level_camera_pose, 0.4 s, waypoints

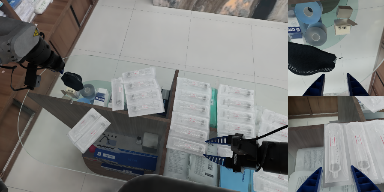R 226 690 111, -79 57 22, 27 0 96, 43. L -354 676 425, -1 99 17, -96 -5 26, 31. Camera 730, 0 91 41, 100 0 0
R556673278421557522527500596043 L411669356499599517404495526031

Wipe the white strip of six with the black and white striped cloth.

R562662276421558522527500596043 L413657356498599517404494526037
